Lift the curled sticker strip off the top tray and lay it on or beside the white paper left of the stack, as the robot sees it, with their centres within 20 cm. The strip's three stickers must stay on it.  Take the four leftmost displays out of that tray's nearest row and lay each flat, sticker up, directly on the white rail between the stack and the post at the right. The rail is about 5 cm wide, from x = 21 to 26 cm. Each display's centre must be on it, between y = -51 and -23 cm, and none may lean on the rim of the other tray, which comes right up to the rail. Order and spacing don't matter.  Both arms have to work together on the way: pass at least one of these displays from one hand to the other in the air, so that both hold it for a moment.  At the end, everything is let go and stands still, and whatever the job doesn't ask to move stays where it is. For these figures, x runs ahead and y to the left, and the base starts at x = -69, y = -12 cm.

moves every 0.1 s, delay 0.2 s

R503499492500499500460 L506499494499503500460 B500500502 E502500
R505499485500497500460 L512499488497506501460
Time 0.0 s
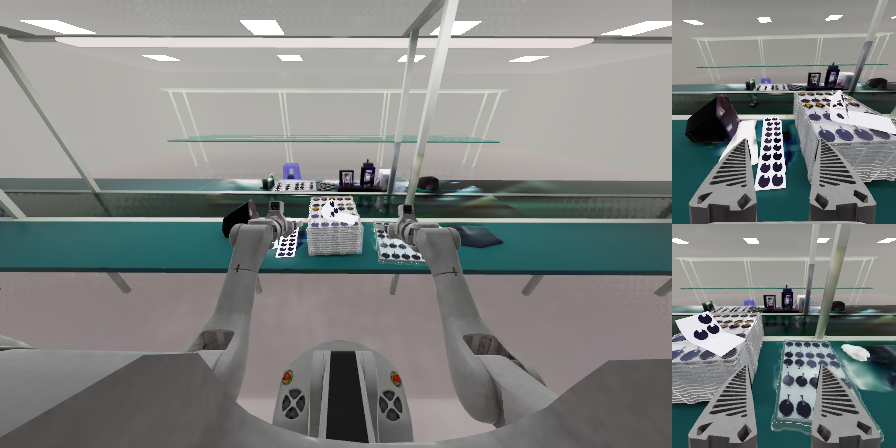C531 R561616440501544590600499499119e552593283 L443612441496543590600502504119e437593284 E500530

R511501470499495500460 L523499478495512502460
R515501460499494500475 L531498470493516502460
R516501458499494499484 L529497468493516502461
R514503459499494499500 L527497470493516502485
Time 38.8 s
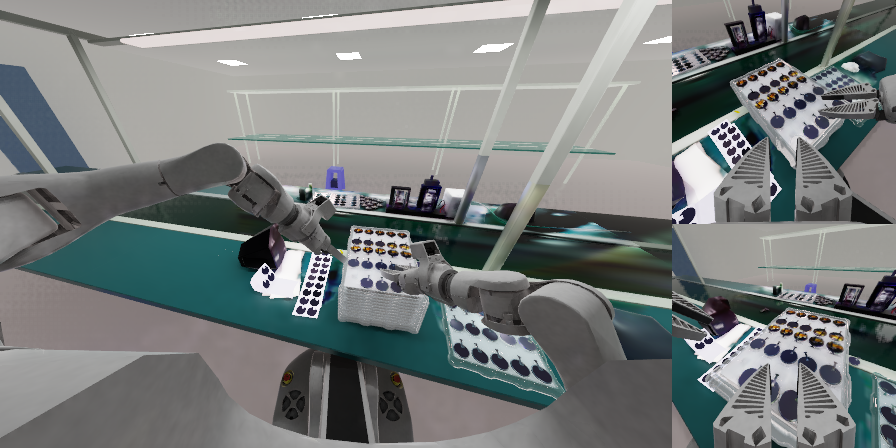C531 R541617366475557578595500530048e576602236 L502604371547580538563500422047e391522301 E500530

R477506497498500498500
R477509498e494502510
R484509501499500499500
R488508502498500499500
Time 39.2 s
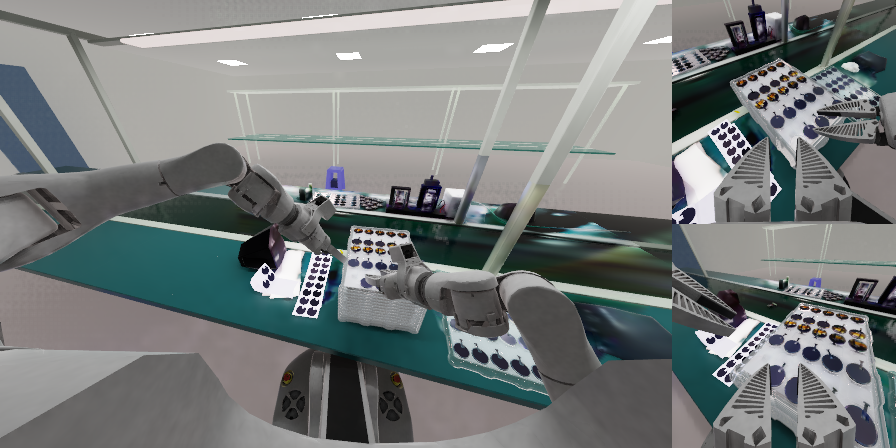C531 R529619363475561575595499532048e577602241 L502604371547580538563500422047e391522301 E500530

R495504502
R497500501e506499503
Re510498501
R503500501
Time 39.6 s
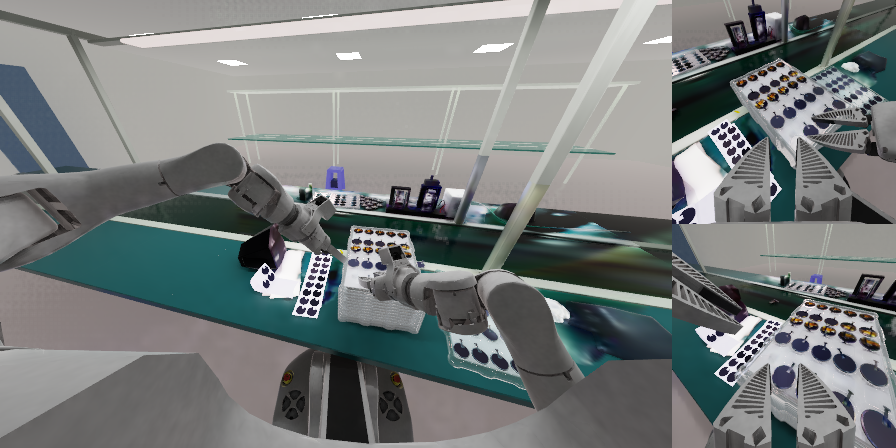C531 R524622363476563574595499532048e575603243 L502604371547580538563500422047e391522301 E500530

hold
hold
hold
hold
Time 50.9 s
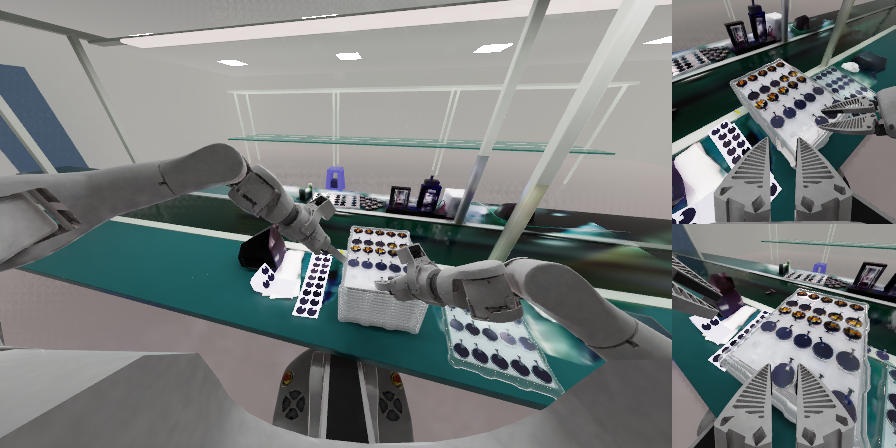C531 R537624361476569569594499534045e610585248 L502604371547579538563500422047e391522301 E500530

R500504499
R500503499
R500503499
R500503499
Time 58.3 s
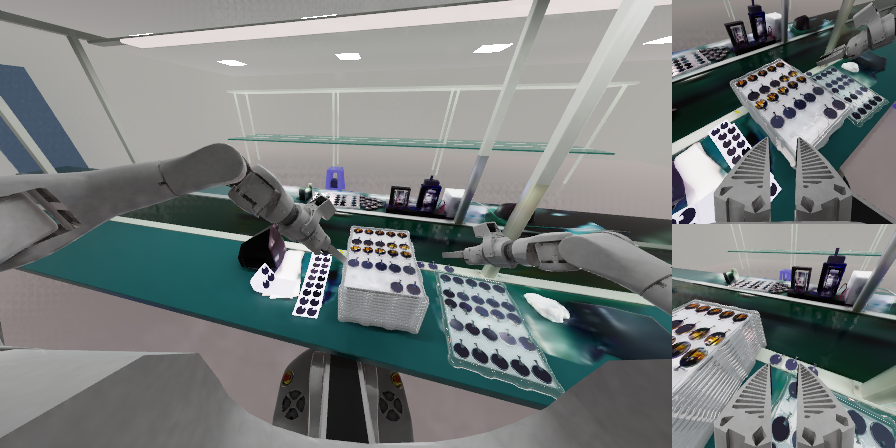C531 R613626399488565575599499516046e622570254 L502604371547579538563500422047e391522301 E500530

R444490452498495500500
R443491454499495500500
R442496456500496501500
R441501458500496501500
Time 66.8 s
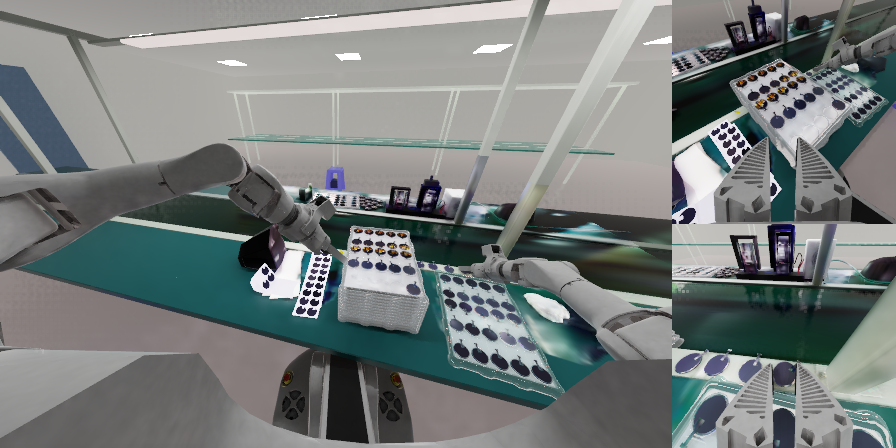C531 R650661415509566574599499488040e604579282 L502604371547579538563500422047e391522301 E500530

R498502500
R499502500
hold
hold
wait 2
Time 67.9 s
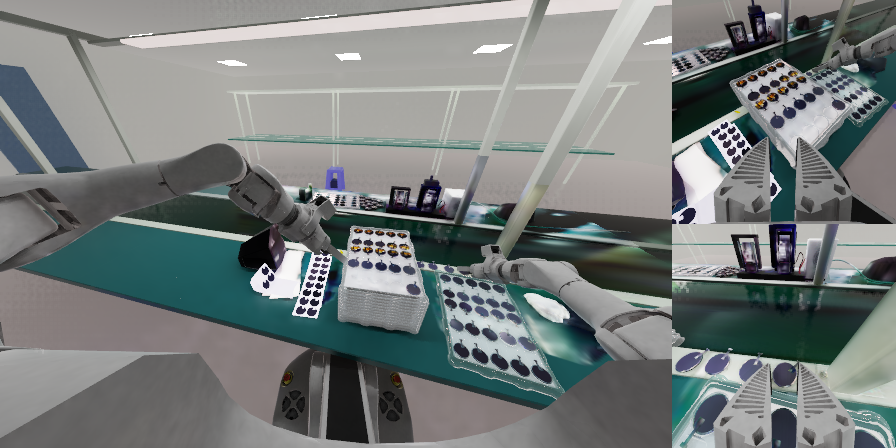C531 R650662415509567574599499489046e604579282 L502604371547579538563500422047e391522301 E500530

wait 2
R500492497
R500485495
R503480487
R504477481
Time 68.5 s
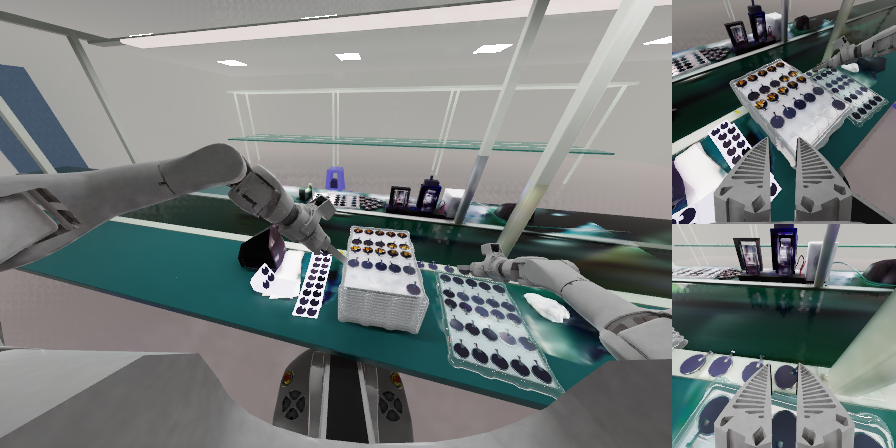C531 R649659416509566575599499489045e606579280 L502604371547579538563500422047e391522301 E500530

R505473471
R506471463
R505477462
R503483464
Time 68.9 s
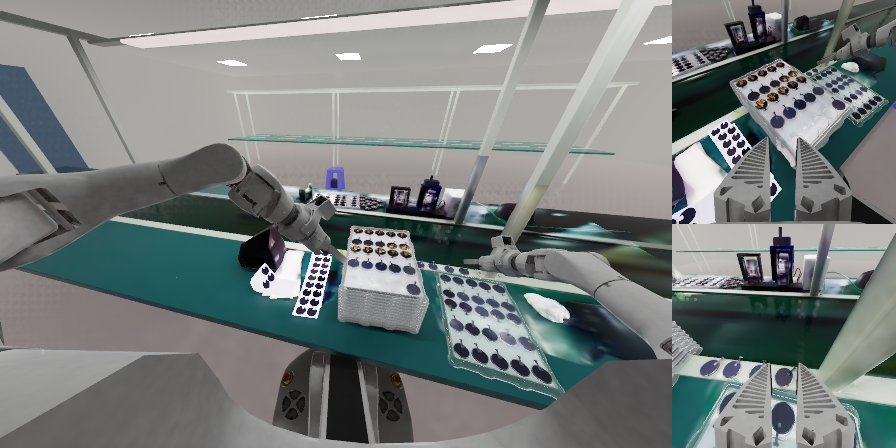C531 R650645409509565576599500489045e613577269 L502604371547579538563500422047e391522301 E500530

R502491473
R501498480
R501501489
R501503494
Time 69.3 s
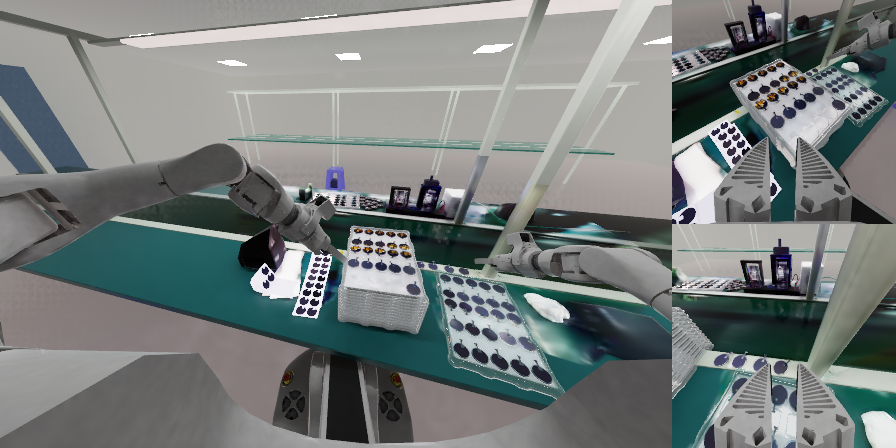C531 R651636399509566575599499489045e620573258 L502604371547579538563500422047e391522301 E500530

R501502497
R500501498
hold
R501501499
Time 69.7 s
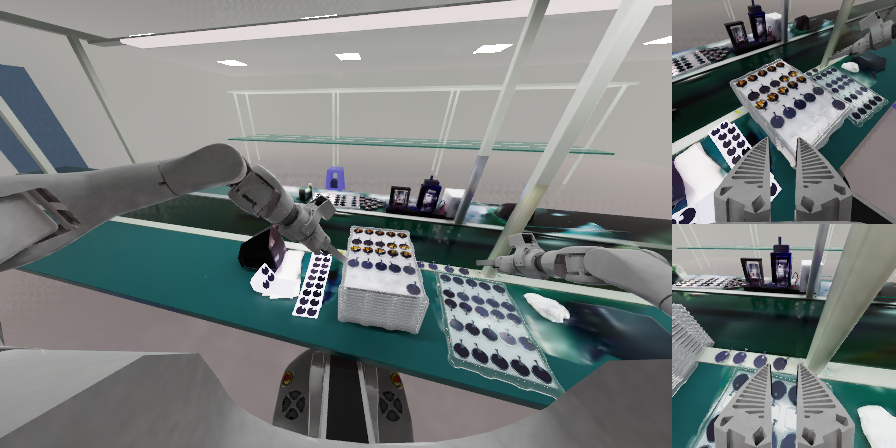C531 R651637397509566574599498489045e621572256 L502604371547579538563500422047e391522301 E500530

hold
hold
hold
hold
hold
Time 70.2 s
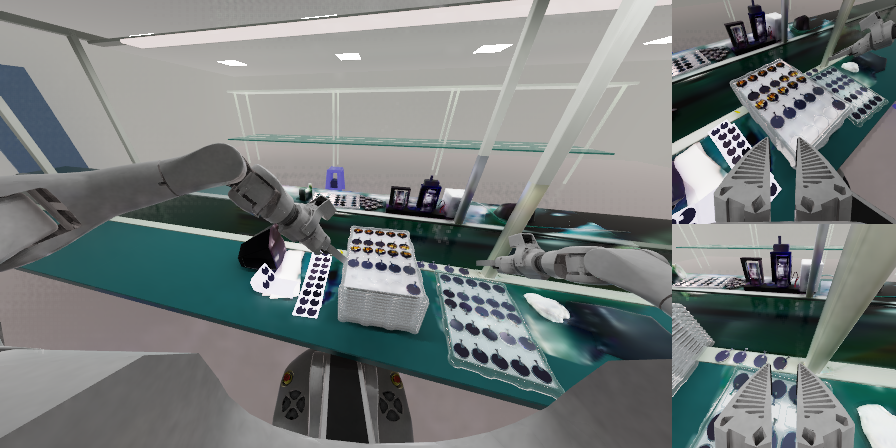C531 R651637397509567574599499489045e621572256 L502604371547579538563500422047e391522301 E500530

hold
hold
hold
hold
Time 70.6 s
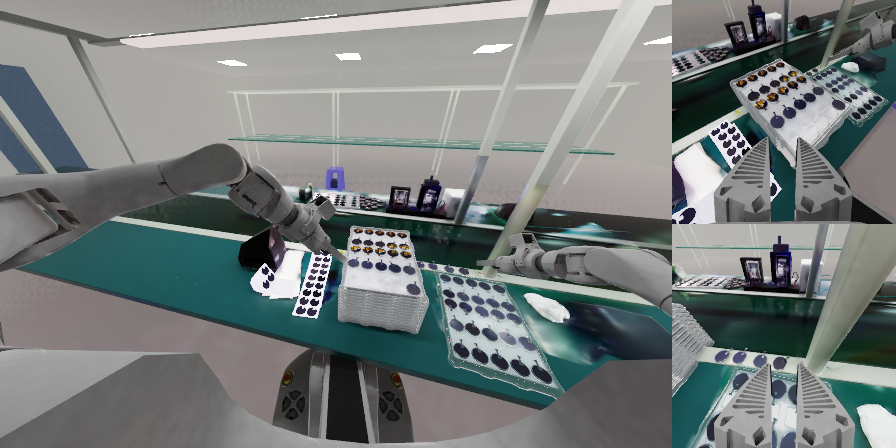C531 R651637397509567574599499489045e621572256 L502604371547579538563500422047e391522301 E500530

hold
hold
hold
hold
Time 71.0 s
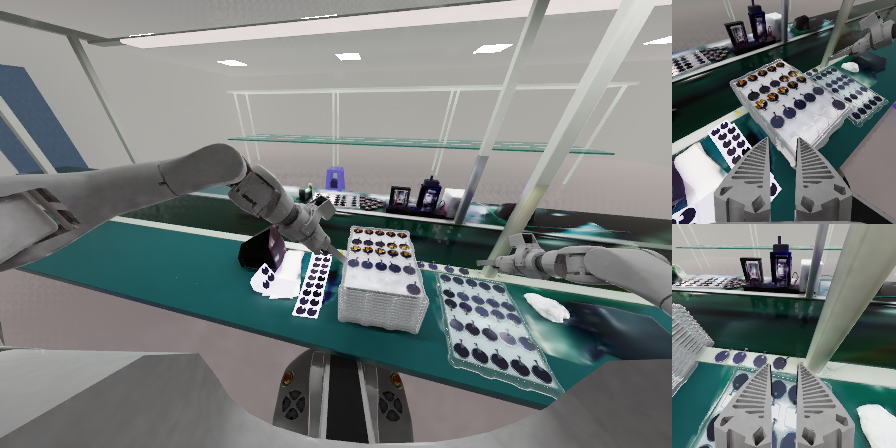C531 R651637397509566574599499489045e621572256 L502604371547579538563500422047e391522301 E500530

done
